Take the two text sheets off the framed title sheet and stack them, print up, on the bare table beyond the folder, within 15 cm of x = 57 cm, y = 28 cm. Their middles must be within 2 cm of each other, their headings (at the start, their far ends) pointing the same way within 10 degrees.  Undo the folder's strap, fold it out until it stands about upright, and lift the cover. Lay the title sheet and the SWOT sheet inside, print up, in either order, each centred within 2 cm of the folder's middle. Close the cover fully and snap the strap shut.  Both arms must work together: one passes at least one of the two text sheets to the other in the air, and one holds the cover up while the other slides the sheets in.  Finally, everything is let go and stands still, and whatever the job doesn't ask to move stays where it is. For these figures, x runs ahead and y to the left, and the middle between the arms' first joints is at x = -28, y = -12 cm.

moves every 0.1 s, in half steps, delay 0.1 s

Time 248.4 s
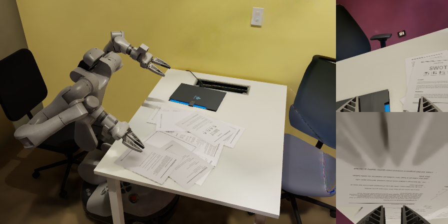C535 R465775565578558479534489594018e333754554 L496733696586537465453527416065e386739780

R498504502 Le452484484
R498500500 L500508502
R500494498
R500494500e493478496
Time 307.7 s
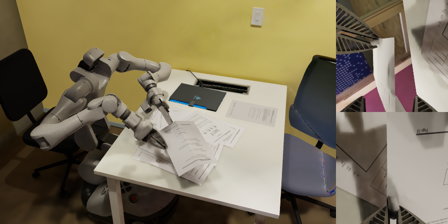C535 R495759548574566487567428516008e360743538 L501748577540530413537581545054e494738729

L501508494
L500508498500500502460
L500504500500500502460
L502502500500500500467
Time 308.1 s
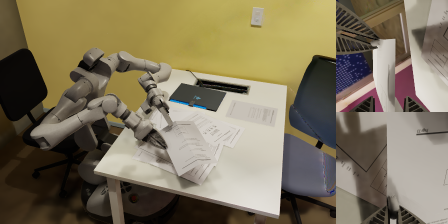C535 R495759548574566487567428516008e360743538 L502749576540531413536582545022e494739728

L502502500500500500489
L500502500500500500491
L500502500500500500491
L500502498500500500491
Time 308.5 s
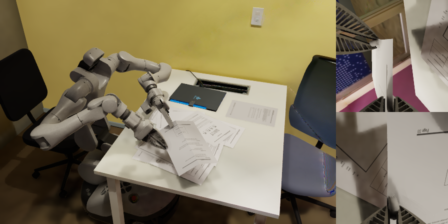C535 R495759548574566487567428516008e360743538 L502749576540531413536582545009e494739728

hold
Le502492502
Le502492502
hold
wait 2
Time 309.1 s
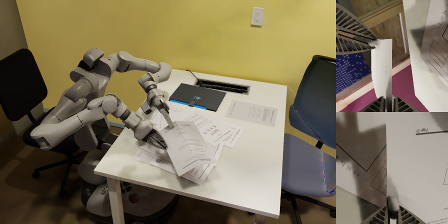C535 R495759547574566487567428516008e360743538 L502750576540531414536582545009e494738728

hold
R500500502500500500540
R500500502500500500540
R500500500500500500528
R500500500500500500506
hold
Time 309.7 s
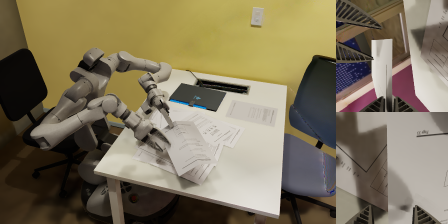C535 R495759548574566487567428516046e360743538 L502750576540531413536582545009e494738728

hold
hold
hold
hold
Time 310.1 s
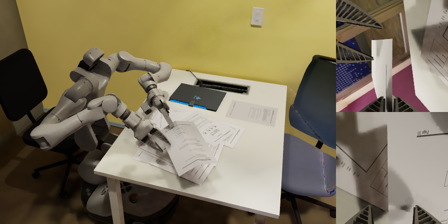C535 R495759548574566487567428516046e360743538 L502750576540531413536582545009e494738728

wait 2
L513502505500498502491e496502507
L553508519496490507491e489510524
L612518542494478511491e479522543
L663540573493468515491e468530561
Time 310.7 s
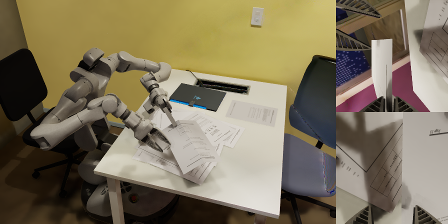C535 R495759548574566487567428516046e360743537 L509749579543530415531584545010e492739732

L698562610490460518491e454532577
L719582653492454519491e444528587
L727596695495448517491e436518587
L717598732498446512491e432506586
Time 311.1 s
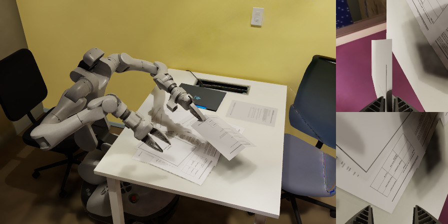C535 R495759548574566487567428516046e360743537 L550757603563528427509590543010e484744746

L622570648503468507491e457502551
L603566659503470505491e458492547
L633544716500462500491e446478559
L637546755504456499491e441468560
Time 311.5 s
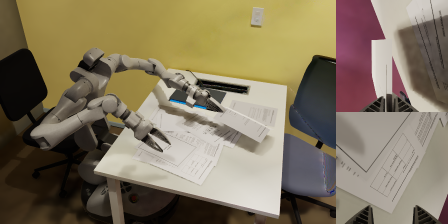C535 R495759548574566487567428516046e360743537 L581766640580528446495591541009e473743759

L602534728507464497491e450466547
L573516688507472493491e460466535
L546510638507480495491e473470523
L524508584506488499491e483482513
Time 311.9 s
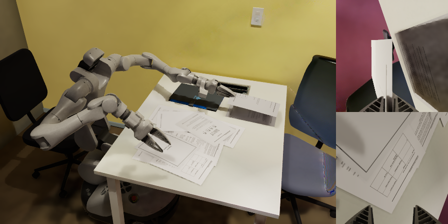C535 R495759548574566487567428516046e360743537 L601767682591525467490591541009e464736768

L509506536e493492505
L500508508
L500506502
L500506500
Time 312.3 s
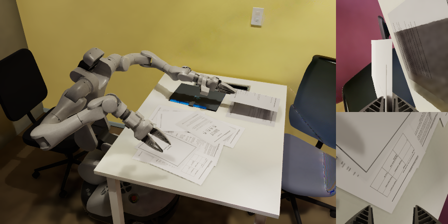C535 R495759548574566487567428516046e360743537 L604767689592525471489590542009e463734769

L500506500
L500506500
L500504500
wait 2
L500514500496500501491
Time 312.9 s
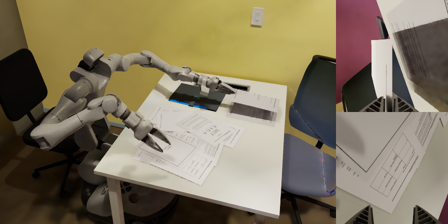C535 R495759548574566487567428516046e360743537 L604768689592526471488590542009e463734769

L500524500494500501491
L498526500494500501491
L496522491493500503491e493542496
L493522482491500504491e493550493
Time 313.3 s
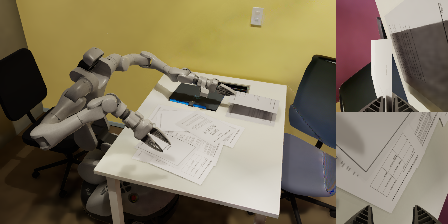C535 R495759548574566487567428516046e360743537 L604771689592525470488591539009e462737769

L490526478491500504491
L490522480491498504491
L494512487494498501491
L496508487495500503491
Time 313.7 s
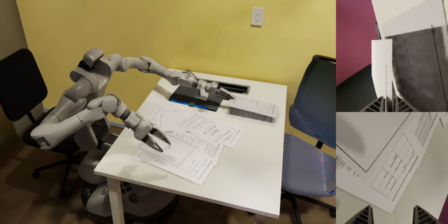C535 R495759548574566487567428516046e360743537 L602777685591526469484593534009e462745767

L496512487495500507491
L495516485494498509491e502520492
L493518484494498509491e502522490
L494512487495500507491
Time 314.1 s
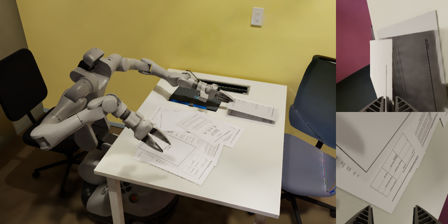C535 R495759548574566487567428516046e360743537 L601780682590530469479593530009e462747766

L498506489495500505491
L500504492
L499508494496498507491
L497514495498498512491
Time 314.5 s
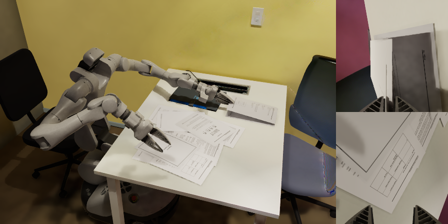C535 R495759548574566487567428516046e360743537 L600783680589533468475593528009e463749765

L500508498498498510491
L500506498498498510491
L500508498498498510491
L500506498498498508491
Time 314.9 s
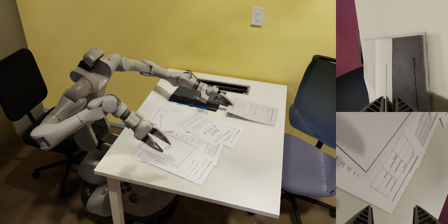C535 R495759548574566487567428516046e360743537 L599785679586540468468591527009e465749764

L500504500497498506491
L502504500497498506491
L502504502499498506491
L502502500499498506491
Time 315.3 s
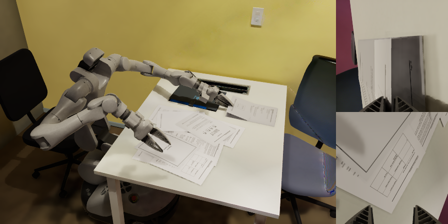C535 R495759548574566487567428516046e360743537 L599787679584544468463589526009e466749763

L500504500
L500506500499498506491
L498508500498498508491
L498508500499498506491
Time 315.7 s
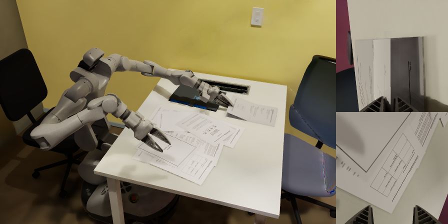C535 R495759548574566487567428516046e360743537 L599787678583546469460588525009e467749762

L498512500499500506491
L498514500498500508491
L498512498498500508491
L497510495499498506491
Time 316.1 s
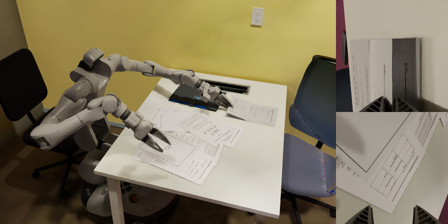C535 R495759548574566487567428516046e360743537 L599789678581549469457587524009e468749761

L497510495499498506491
L496508499
L498506502
L498506502
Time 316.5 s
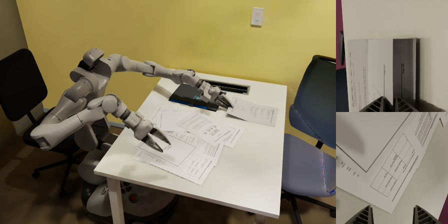C535 R495759548574566487567428516046e360743537 L599789678580551469455586523009e469749761

L498506502
L498506502
L498506502
L498506502
L498504500
L498504500
L498504500
hold
L500500500500500500514
L500498500500500500509
L489492504500500500507
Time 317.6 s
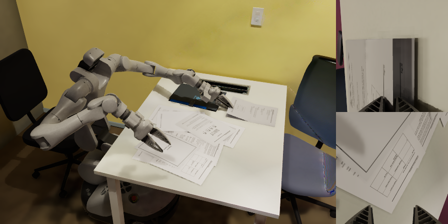C535 R495759548574566487567428516046e360743537 L599790678580552469454585523014e468749761

L484480509
L480476510
L478480510
L478480510
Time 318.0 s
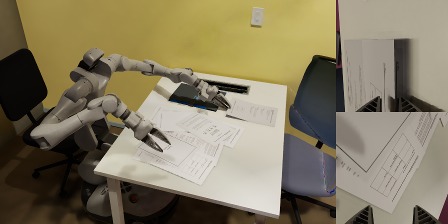C535 R495759548574566487567428516046e360743537 L594789679579552469453585523017e466747763

L480480508
L489484506
L493476505
L493466505
